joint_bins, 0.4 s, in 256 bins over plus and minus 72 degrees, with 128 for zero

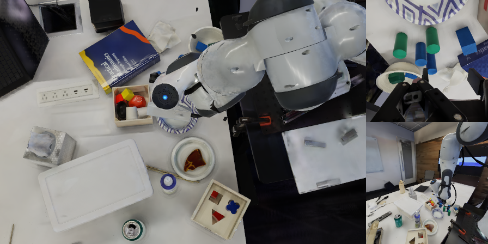R joints 42 38 -41 -144 -17 162 132, 397 -114 146, -14 -48 -87, 93 -35 4, 63. Camera 472 389 1379, -6 -27 -96, -98 21 0

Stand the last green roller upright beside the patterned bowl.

128 128 128 128 128 127 128 180
